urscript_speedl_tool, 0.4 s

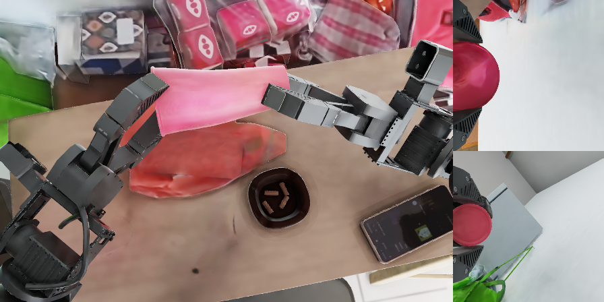R 50 527 242, -93 -33 15, -14 70 70, 58. L -75 525 231, 63 0 78, 0 -100 0, 87. Camera 782, 0 96 28, 100 0 0

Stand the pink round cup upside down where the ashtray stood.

speedl(in_tool([0.002, 0.001, -0.001, 0.00, 0.00, -0.01]), a=5) # right
rq_move(155) # right
speedl(in_tool([0.001, 0.000, 0.000, 0.00, 0.00, 0.00]), a=5) # left
rq_move(77) # left
